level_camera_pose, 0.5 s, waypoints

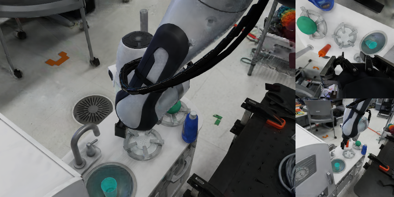R -64 696 521, -13 99 6, -29 2 -96, 65. Camera 814, 0 74 68, 100 0 0
R484674380487599506471502404065

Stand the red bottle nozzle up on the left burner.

R490667413487599504467500406064
